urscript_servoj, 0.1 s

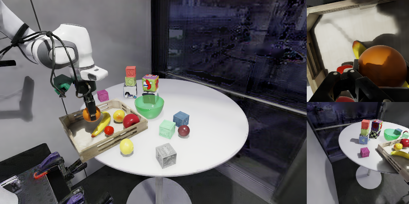R joints -12 -13 28 -156 11 143 22, 375 103 90, -3 0 -100, 24 97 -1, 68. Camera 178 -490 459, 60 64 -48, 72 -69 -1
servoj([-0.2032, -0.2249, 0.4940, -2.7238, 0.1915, 2.4978, 0.3813])
rq_move(58)

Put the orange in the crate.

servoj([-0.1730, -0.2487, 0.5696, -2.7928, 0.2523, 2.5722, 0.5777])
rq_move(175)
